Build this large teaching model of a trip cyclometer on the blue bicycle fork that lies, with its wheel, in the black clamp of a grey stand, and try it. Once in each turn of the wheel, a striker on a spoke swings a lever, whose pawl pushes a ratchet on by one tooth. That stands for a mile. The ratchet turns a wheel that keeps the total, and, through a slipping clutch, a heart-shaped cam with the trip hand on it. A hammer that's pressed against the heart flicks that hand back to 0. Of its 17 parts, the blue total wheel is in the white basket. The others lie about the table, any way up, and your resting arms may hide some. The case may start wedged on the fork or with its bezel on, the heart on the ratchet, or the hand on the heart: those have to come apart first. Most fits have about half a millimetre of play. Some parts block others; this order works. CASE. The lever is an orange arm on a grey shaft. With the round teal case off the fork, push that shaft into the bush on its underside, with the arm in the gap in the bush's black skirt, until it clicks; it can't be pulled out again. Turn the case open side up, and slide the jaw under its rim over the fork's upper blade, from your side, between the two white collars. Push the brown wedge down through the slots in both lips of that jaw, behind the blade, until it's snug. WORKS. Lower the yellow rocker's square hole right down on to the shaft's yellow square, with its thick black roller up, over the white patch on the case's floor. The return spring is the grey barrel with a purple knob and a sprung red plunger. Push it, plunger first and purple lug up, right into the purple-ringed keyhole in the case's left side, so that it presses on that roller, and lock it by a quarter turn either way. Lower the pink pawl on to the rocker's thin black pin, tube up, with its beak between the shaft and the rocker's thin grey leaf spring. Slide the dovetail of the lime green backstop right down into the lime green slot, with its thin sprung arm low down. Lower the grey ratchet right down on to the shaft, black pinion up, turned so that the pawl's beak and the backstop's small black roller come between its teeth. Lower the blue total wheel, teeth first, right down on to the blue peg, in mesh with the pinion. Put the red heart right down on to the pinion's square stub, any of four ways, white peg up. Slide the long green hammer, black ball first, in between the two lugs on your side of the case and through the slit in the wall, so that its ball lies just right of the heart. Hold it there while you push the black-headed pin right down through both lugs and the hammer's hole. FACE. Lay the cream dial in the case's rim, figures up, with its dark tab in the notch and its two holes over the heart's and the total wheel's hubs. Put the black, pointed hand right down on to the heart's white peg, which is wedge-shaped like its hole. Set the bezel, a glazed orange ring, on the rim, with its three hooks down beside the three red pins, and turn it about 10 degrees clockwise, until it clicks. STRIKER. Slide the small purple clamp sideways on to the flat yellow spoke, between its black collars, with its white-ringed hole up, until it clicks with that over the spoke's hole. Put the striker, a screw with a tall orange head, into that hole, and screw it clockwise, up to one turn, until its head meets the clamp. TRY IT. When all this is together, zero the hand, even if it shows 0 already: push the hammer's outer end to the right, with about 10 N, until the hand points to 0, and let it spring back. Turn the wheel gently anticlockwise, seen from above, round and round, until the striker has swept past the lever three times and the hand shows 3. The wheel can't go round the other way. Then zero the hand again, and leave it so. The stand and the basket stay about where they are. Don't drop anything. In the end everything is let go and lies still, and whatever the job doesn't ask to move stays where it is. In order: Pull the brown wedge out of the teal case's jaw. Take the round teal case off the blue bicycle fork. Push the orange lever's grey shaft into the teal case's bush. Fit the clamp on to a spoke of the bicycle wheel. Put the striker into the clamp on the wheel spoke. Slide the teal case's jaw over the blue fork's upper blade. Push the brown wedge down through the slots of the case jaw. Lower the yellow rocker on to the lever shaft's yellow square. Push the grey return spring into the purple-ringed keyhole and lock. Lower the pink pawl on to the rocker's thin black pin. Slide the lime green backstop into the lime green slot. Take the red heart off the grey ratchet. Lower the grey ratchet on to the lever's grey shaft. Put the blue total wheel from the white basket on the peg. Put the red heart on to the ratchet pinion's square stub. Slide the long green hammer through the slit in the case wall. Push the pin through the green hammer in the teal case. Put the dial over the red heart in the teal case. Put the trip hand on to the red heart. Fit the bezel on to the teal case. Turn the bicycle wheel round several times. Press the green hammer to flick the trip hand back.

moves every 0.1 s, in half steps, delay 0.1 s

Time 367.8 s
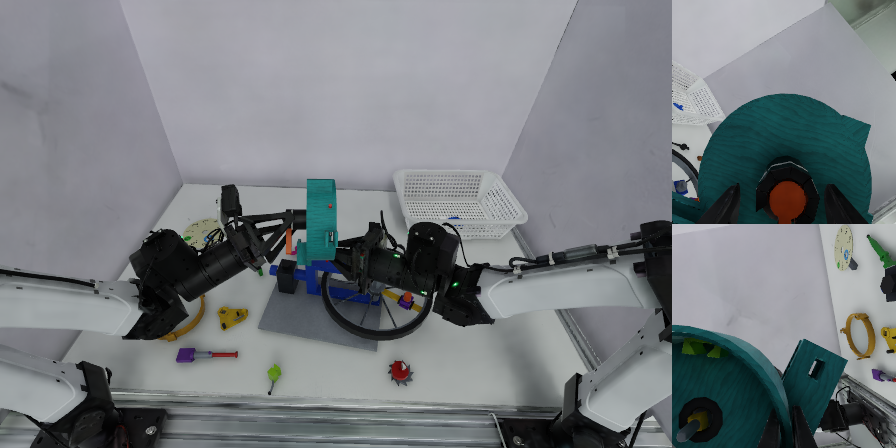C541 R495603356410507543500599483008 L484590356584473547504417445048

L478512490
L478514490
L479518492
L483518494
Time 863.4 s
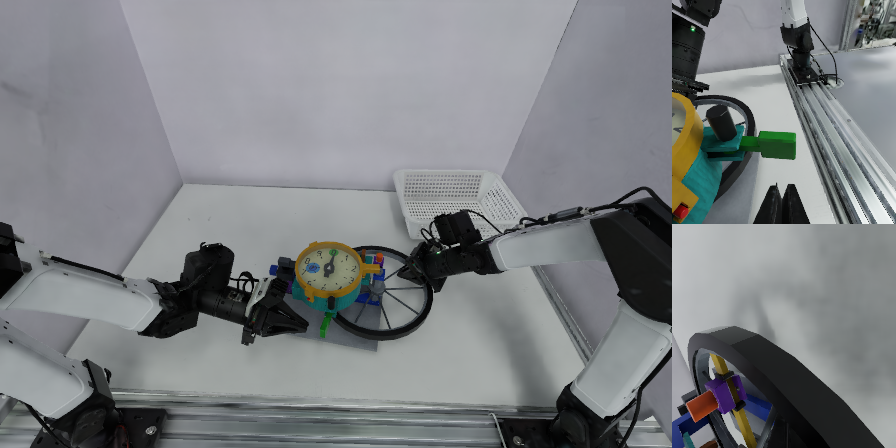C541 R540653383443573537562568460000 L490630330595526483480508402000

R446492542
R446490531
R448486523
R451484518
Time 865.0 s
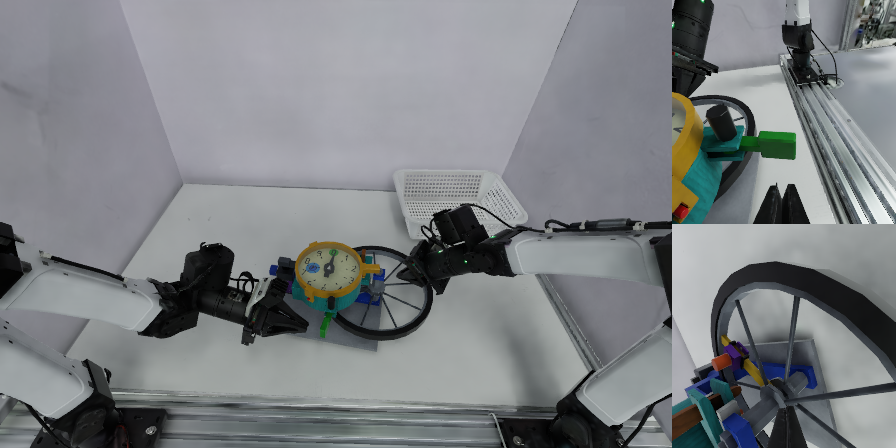C541 R538642368444574536563567461000 L490630330595526483480508402000

R504494416
R495496423
R488500425
R485496437
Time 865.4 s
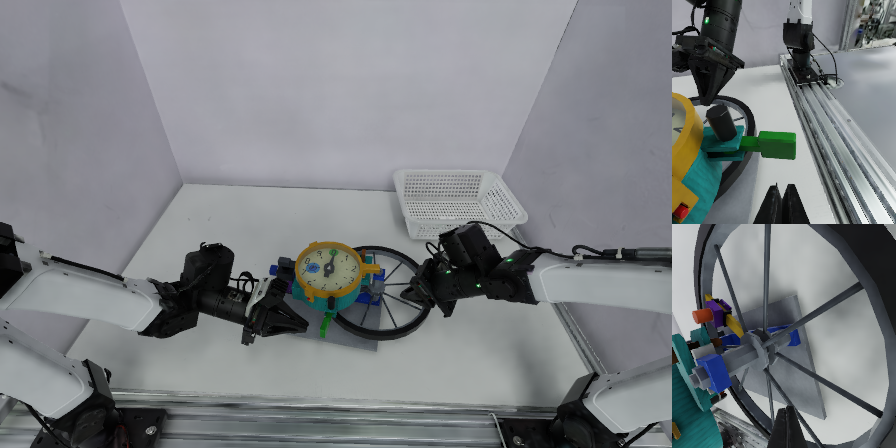C541 R537643357443574535564567462000 L490630330595526483480508402000

R490494453499508502500
R492494465499508502500
R495494473499508502500
R494492481501506503500
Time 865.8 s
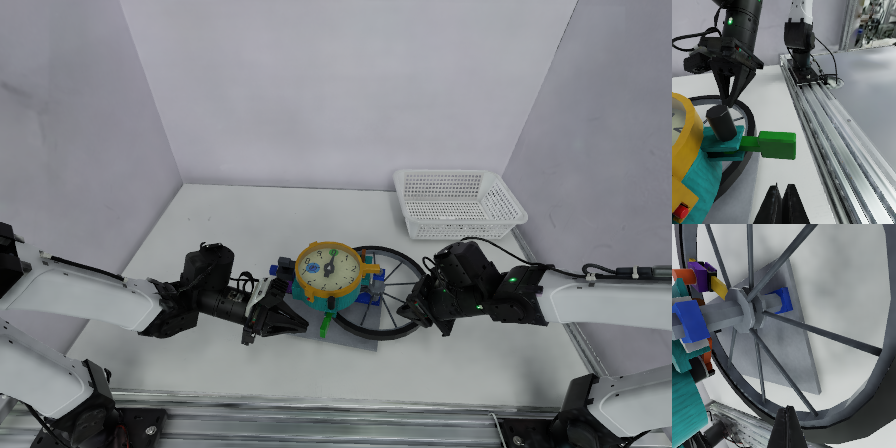C541 R534643348443575534564566461000 L490630330595526483480508402000

R496490483501506503500
R495490485
R495488485
R495488485
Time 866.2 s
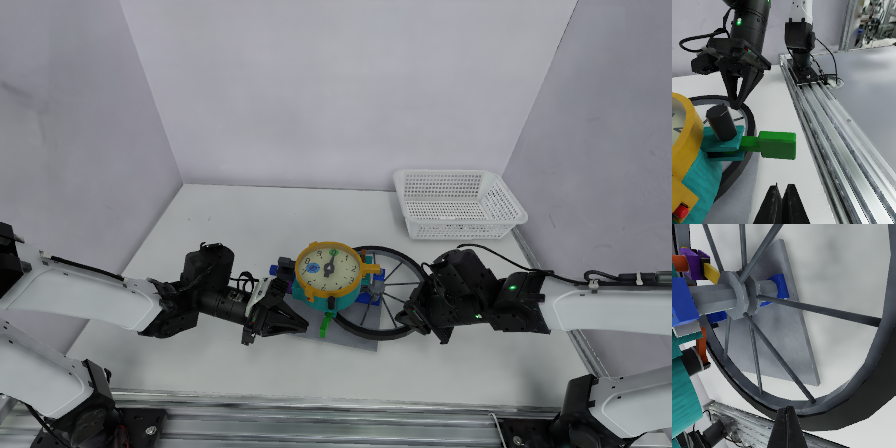C541 R532644345444575534564566460000 L490630330595526483480508402000

R496490488
R498490493
R503490499
R504490501
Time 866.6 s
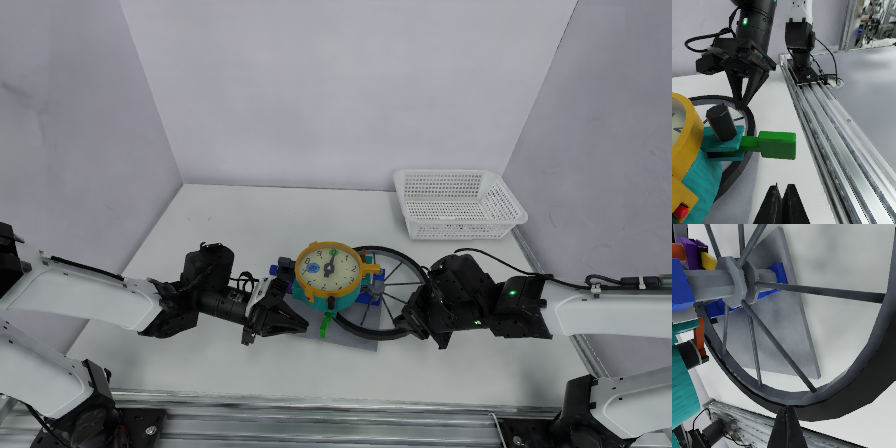C541 R531644343444575535564566460000 L490630330595526483480508402000

R504490501
R502490501
R502494501
hold
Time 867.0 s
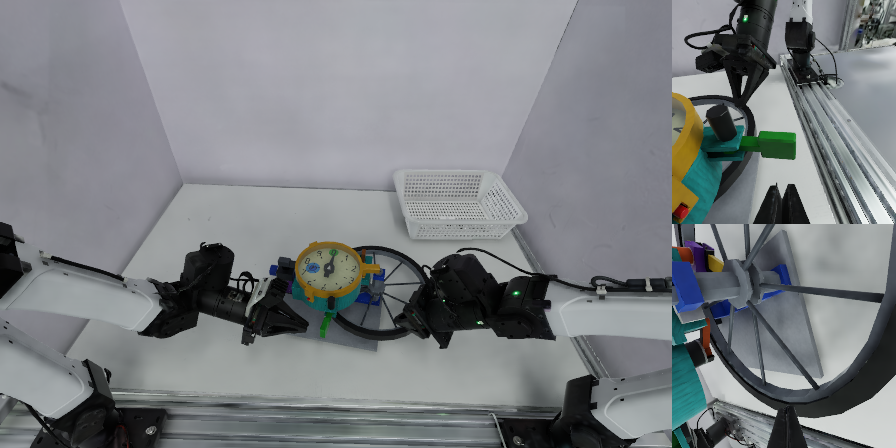C541 R532642343443574536563567460000 L490630330595526483480508402000

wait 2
R485524511
R466546521
R457560529
R470556529
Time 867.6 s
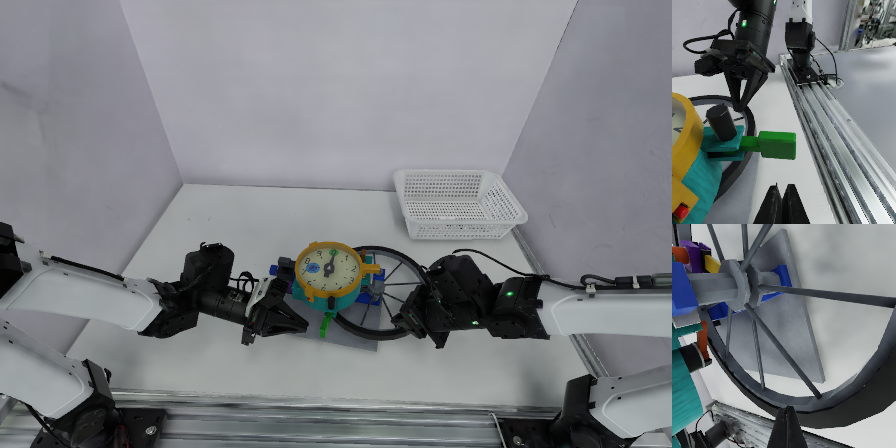C541 R530646344444575535563566459000 L490630330595526483480508402000

R484534530504500506500
R516520525502498505500
R542516524
R562514528
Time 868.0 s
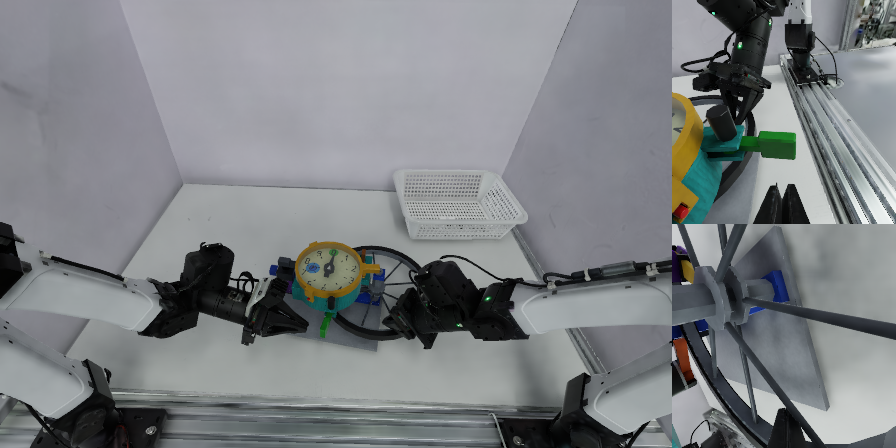C541 R528651348443574537561568459000 L490630330595526483480508402000

R569512526
R562508530499492497500
R552506532499490497500
R543506538499488497500
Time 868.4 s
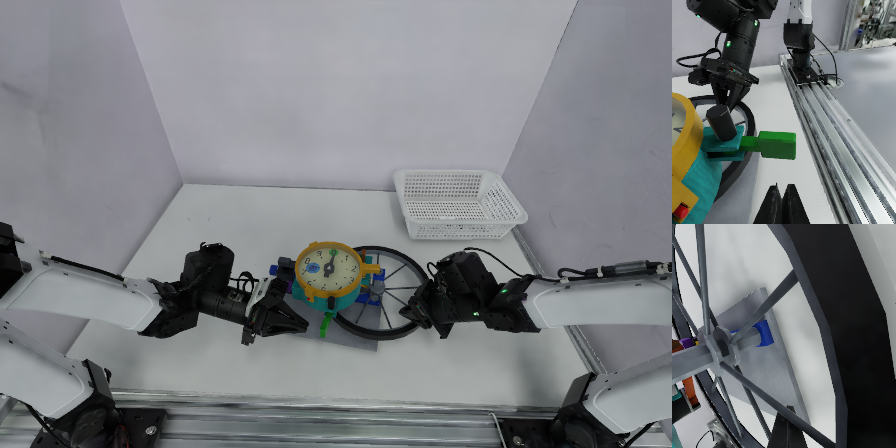C541 R540651356444573540559569458000 L490630330595526483480508402000

R538508540497488497500
R527506549497486497500
R517506558497488497500
R509506566497490497500
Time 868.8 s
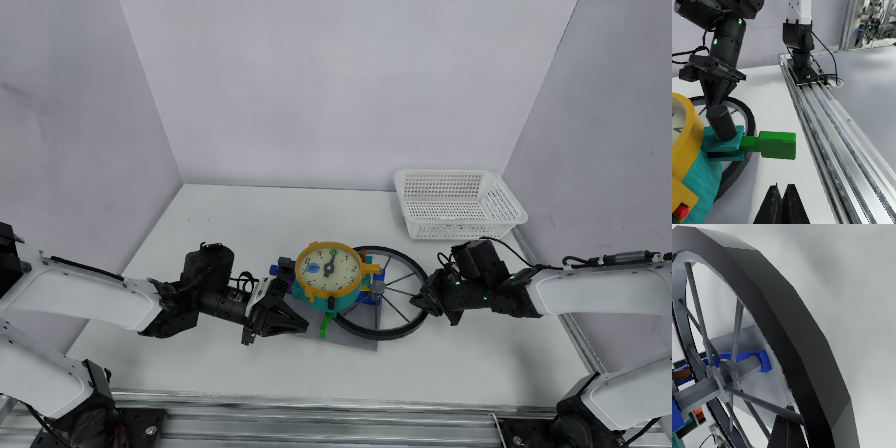C541 R545652362443573539560569459000 L490630330595526483480508402000

R507506573497492497500
R497504576499494497500
R490504577
R478502575
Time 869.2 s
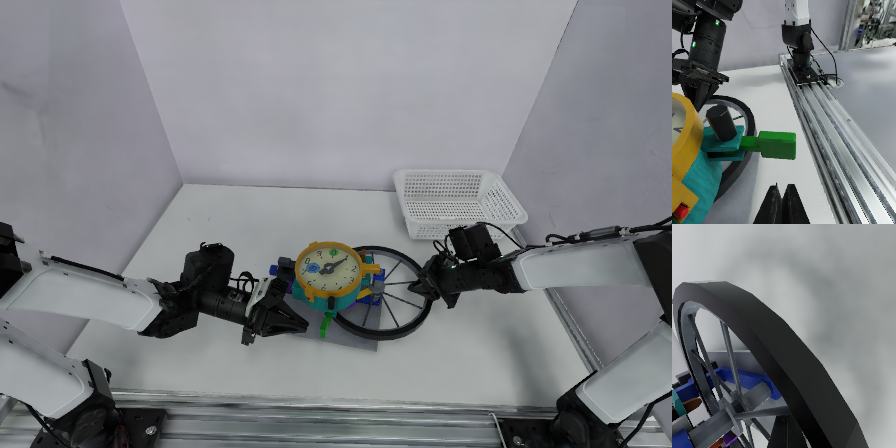C541 R545652372442573536561568459000 L490630330595526483480508402000

R471500572
R459498568
R452496565
R443496555
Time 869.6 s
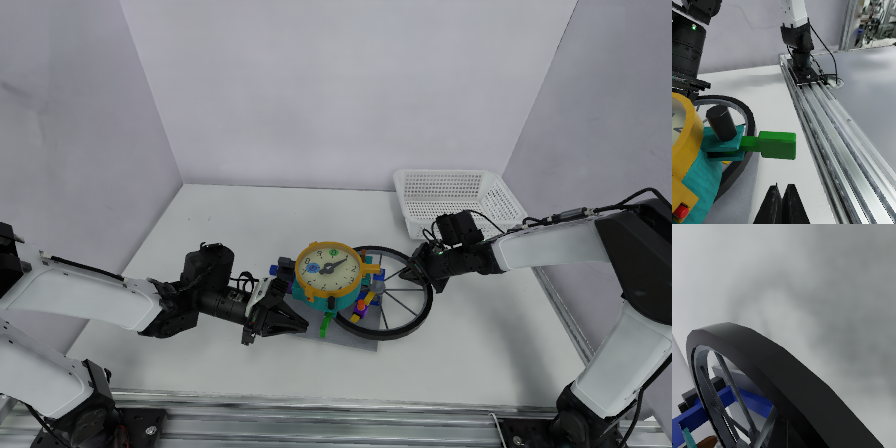C541 R541653382443574536561568459000 L490630330595526483480508402000

R437496547
R437496532
R440496524
R444494519
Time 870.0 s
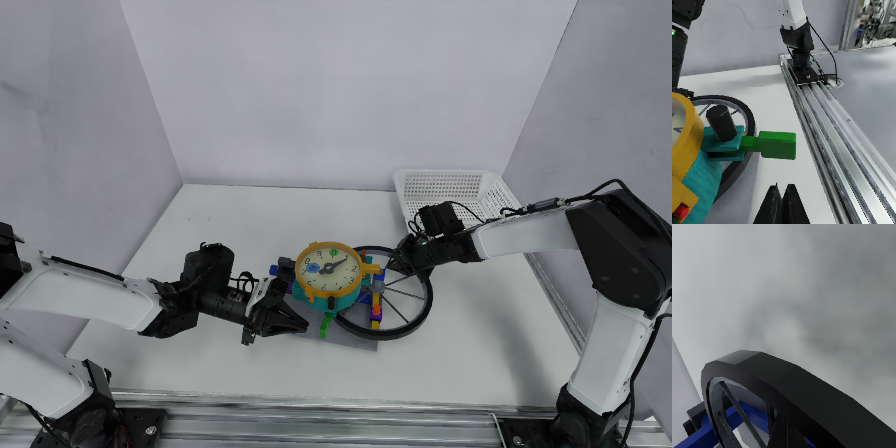C541 R534653388444574537562567460000 L490630330595526483480508402000

R443494515
R475470499
R508444484
R532434461
